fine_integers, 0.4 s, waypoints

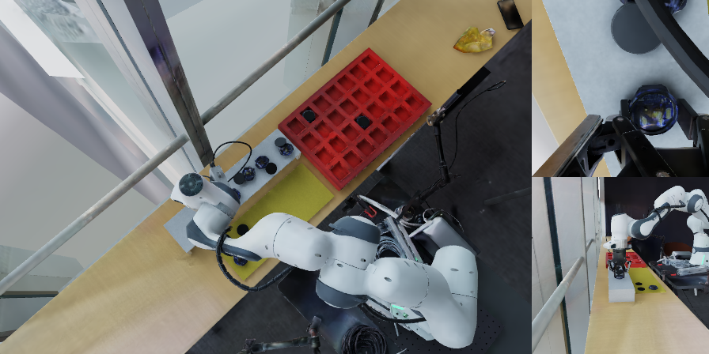R 677 321 84, -1 -1 -100, -97 26 1, 49. Camera 341 362 1466, 20 -19 -96, -67 -74 1
67669,32138,8422,19079,-24812,32,4870

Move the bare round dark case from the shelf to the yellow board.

67731,32247,8614,19131,-24900,-2,812
